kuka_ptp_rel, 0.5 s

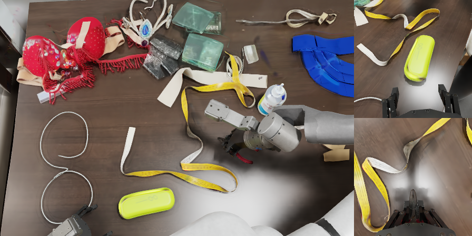R joints 86 81 -126 -128 87 35 -23, 292 -237 80, 31 21 -93, 55 -84 -1, 15. L joints 20 61 12 -105 -24 -4 -58, 264 162 85, 7 -84 -53, -100 -9 0, 72. Camera 112 19 1125, 28 -15 -95, -48 -88 0

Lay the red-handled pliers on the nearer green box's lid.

R: PTP_REL {A1 -3.10, A2 -7.99, A3 8.75, A4 14.43, A5 -6.29, A6 2.93, A7 8.06}
R: GRIP(0.0)
L: GRIP(72.4)
